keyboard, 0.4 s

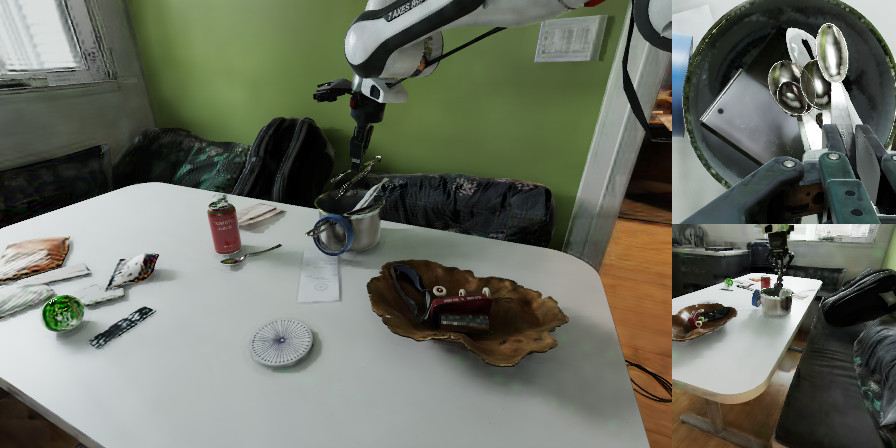R 40 237 819, -19 97 15, 29 -9 95, 13. Camera 430, -2 43 90, 100 4 0

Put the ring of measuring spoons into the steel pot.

> x13
